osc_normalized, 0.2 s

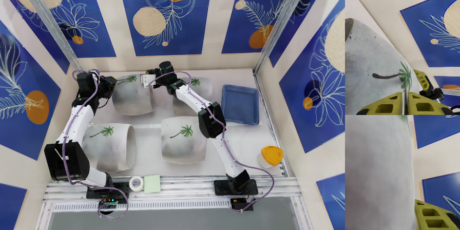R 569 120 195, 59 73 -33, 55 -6 84, 12. L 464 261 273, 83 -36 -43, 25 -44 86, 4. Camera -153 -22 988, 50 1 -86, -2 -100 -2

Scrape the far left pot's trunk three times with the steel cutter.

[0.000, 0.000, 0.000, 0.000, 0.000, 0.000, 0.80, -0.064, 0.099, -0.022, 0.015, 0.014, 0.076, 1.00]
